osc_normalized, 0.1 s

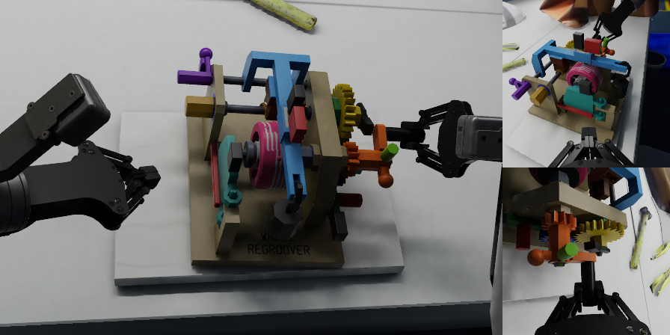R 473 -176 126, 52 62 -59, 77 -4 64, 17. L 385 143 168, 36 -87 -34, -92 -38 0, 0. Camera 2 203 750, 55 -23 -81, -12 -97 19

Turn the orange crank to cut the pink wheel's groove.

[-0.019, 0.003, 0.032, 0.000, 0.000, 0.000, 1.00, 0.000, 0.000, 0.000, 0.000, 0.000, 0.000, 1.00]
